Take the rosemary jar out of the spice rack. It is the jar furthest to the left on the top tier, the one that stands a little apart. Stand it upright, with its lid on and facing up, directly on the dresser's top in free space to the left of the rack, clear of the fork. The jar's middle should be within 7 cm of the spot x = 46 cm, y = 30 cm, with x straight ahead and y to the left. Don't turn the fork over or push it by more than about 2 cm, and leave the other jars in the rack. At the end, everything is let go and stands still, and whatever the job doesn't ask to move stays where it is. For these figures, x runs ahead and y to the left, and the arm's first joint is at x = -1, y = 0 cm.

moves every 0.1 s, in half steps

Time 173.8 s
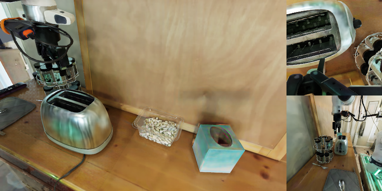C534 R422569383495600500419495558088e362489282

R498490501499484498476
R498480504496468498476
R493464511495456497478
R490450516492448496488
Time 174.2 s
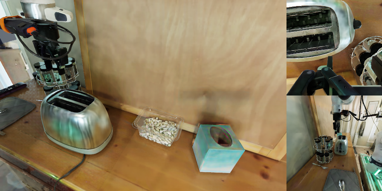C534 R420567384495600499412496546065e362489282

R482442528492446496500
R474440540492444496500
R467448554491444495500
R463454562491444495500
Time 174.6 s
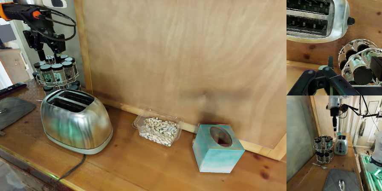C534 R415560390497600497402498521063e364489285

R460464567488444495500
R460472570488444495500
R459478573488446495500
R461482575489446496500
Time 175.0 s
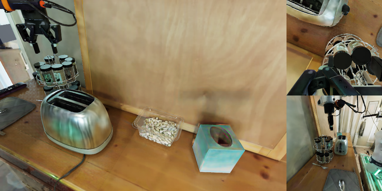C534 R407556401501600494400500494063e366488292

R461486575489444496500
R459490576489444496500
R461494575489444493500
R461496572489444493500
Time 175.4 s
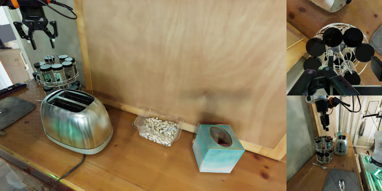C534 R400556410504600492405501470063e368488299

R466498568489446493500
R467500564491446495500
R475500557491446495500
R480500551491448495500
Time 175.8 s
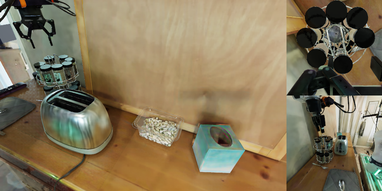C534 R393558421509599490418502443063e369489308

R488498536493460495500
R492498530493462495500
R493498526493462495500
R495498525495464497500
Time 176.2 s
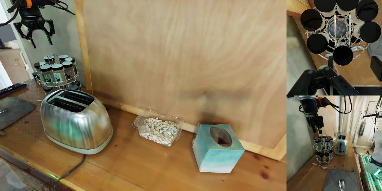C534 R390559425512599490430501428063e369490312

R496498524496464495500
R498500523496464495500
R498500523496464495500
R500498521498472494500
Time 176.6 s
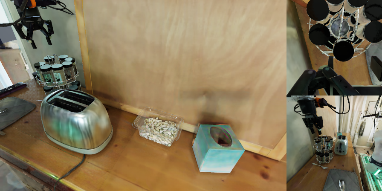C534 R389560427514598489443499418063e369490314

R501500523498466494500
R501500523498458494500
R503498519499466496500
R504498515500478497500
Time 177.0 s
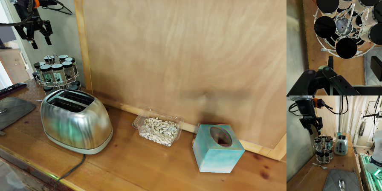C534 R388561428516598490455498411063e369491315

R506496510500488497500
R506496508500492497500
R506496508502494496500
R506496508502494496500
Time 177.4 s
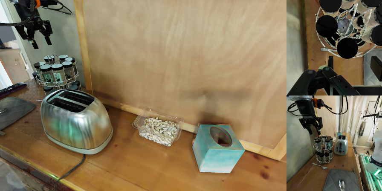C534 R388561429517598490458498409063e369491315

R504496507
R502496506
R501498504
hold
